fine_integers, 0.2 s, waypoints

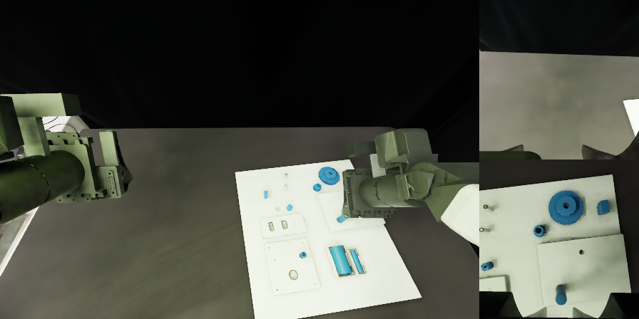R 293 -264 90, 36 -2 -93, -5 -100 0, 31. L 333 245 234, 74 -1 -67, -1 -100 0, 72. Camera 142 13 564, 56 -3 -83, -5 -100 0
29276,-26448,8995,30730,-790,5744,3068,33336,24540,23419,28666,-207,12754,7221

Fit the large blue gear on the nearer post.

29077,-26438,6195,30850,-778,5229,3286,33318,24544,23360,28678,-190,12723,7221
